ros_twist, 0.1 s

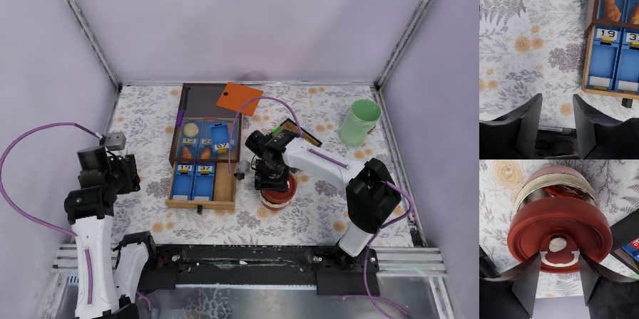R 223 -109 109, 5 5 -100, 100 -3 5, 47. L 184 335 220, 71 6 -71, 9 -100 1, 39. Camera -174 -3 966, 49 3 -87, 1 -100 -2

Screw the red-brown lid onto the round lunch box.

right_twist: {linear: {x: 0.003, y: 0.008, z: -0.048}, angular: {x: -0.09, y: 0.10, z: -0.01}}
right_gripper: {position: 0.002}
left_twist: {linear: {x: 0.000, y: 0.000, z: 0.000}, angular: {x: 0.00, y: 0.00, z: 0.00}}
left_gripper: {position: 0.038}
